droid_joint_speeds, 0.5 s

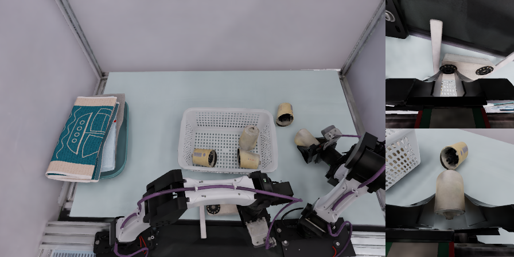R joints -43 104 17 58 -66 -27, 309 -387 35, 88 43 -19, 44 -90 3, 63. L joints -83 127 105 -68 1 87, 87 -114 52, -1 0 -100, -18 98 0, 33. Camera -171 24 959, 54 3 -84, -5 -100 -6

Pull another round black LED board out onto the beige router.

[0.01, 0.00, 0.00, 0.01, 0.01, 0.00, 0.76, 0.01, 0.00, -0.01, 0.00, 0.00, 0.01, 0.99]
